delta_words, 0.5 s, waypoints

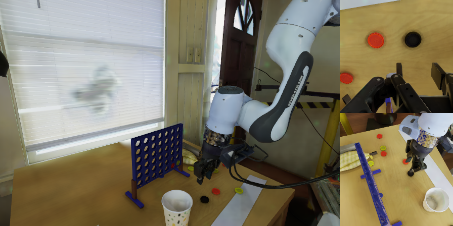R 132 391 565, -13 98 16, -77 0 -64, 46. Camera 479, 0 25 97, 100 -1 0

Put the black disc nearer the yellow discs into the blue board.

R right 2 down 74 near 9 tipnear 9 tipright 8 close 1
